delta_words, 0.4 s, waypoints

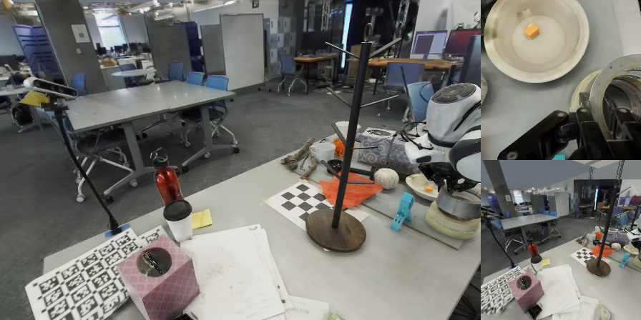R 577 432 570, 41 89 21, 48 -2 -88, 17. Camera 539, -3 46 89, 100 6 0

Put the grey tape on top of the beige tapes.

R left 4 down 12 away 1 tipaway 1 ccw 1 tipleft 1 close 17
